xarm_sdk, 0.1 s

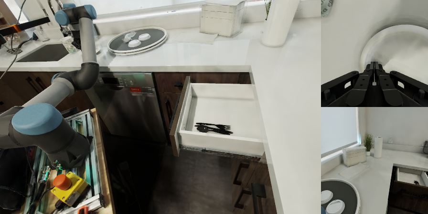R 791 182 25, -4 17 -98, 21 -96 -18, 1. Camera -351 -446 420, 73 10 -67, -1 -99 -16
arm.set_servo_cartesian([791.2, 181.7, 25.0, -169.9, 0.4, 12.2])
arm.set_gripper_position(14)

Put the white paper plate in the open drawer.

arm.set_servo_cartesian([786.7, 206.1, 25.0, -169.7, 0.1, 12.2])
arm.set_gripper_position(0)
